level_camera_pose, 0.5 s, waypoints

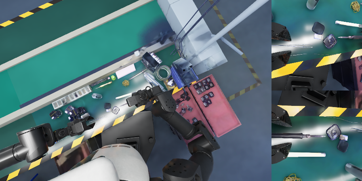R -17 872 6, -40 90 -16, -38 0 93, 40. L -289 837 -127, 40 91 13, 33 -1 -94, 23. Camera 902, -1 100 9, 100 1 0
R496718251460590484462500593040 L428709218540591513533499406023

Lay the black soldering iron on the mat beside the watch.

R498710252460590484462500592040 L428709218540591513533499406024
